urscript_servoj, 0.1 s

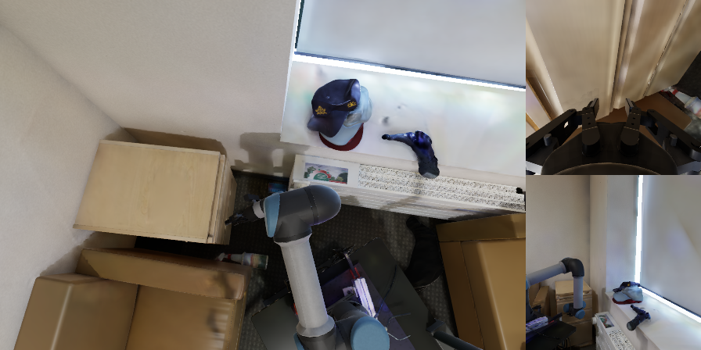R joints -196 -15 106 -172 -32 -3, 556 196 -191, 15 84 -52, -22 -48 -85, 48. Camera 377 134 1226, 21 -12 -97, -51 -86 0
servoj([-3.4245, -0.2621, 1.8520, -2.9998, -0.5572, -0.0600])
rq_move(112)

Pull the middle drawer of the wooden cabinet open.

servoj([-3.4236, -0.1229, 1.7515, -2.6845, -0.3904, -0.4051])
rq_move(66)
